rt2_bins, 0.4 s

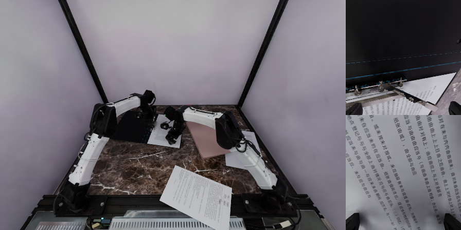R 370 -2 15, 10 16 -98, 86 -51 1, 94. L 520 145 47, 29 -24 -93, 95 -3 31, 93. Camera -165 3 675, 76 0 -65, 0 -100 -1

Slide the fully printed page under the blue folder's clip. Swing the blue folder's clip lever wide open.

0 128 128 128 128 128 128 4 126 128 127 128 126 127 9
